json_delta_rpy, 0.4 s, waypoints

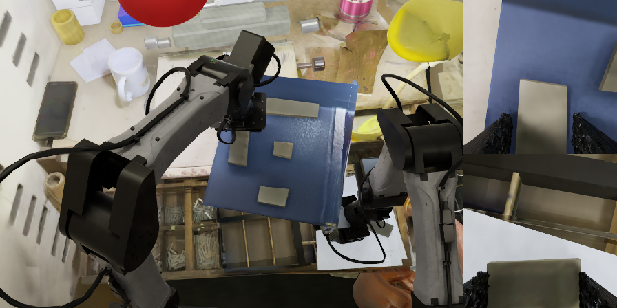R 288 -115 -212, 2 45 -89, 94 30 17, 60. L 373 96 131, 40 1 -92, -1 -100 -1, 41. Camera -111 24 816, 51 11 -86, 7 -99 -8

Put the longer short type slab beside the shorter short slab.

{"right": {"position": {"x": -5.7, "y": -1.8, "z": 19.1}, "rotation": {"roll": -0.6, "pitch": -0.4, "yaw": -0.1}, "grip": 0.20}, "left": {"position": {"x": 0.0, "y": 0.0, "z": 11.5}, "rotation": {"roll": -0.1, "pitch": -0.1, "yaw": 0.1}}}
